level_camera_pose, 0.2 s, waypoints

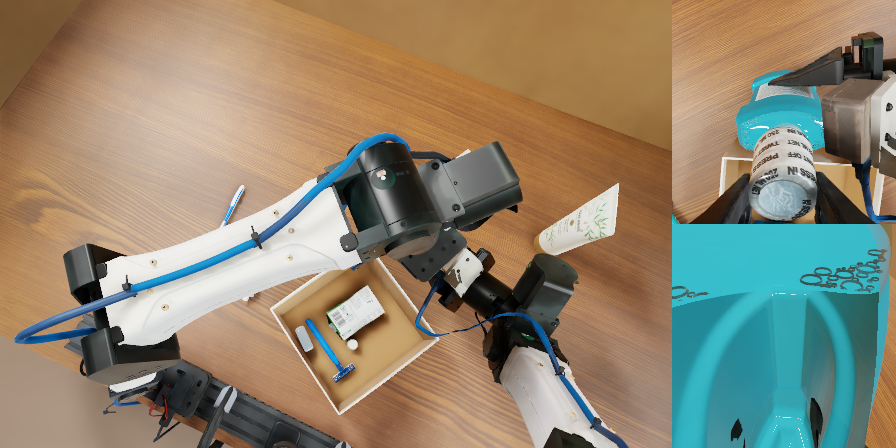R 143 680 163, -66 34 67, 61 -28 74, 32. L 107 544 145, 27 95 16, 65 -5 -76, 31. Camera 778, 0 96 29, 100 0 0
R536670291434534567561472574032 L527636286527595516565495424031

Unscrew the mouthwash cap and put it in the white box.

R536670291434535567561472574028 L525632285526595516565495424025
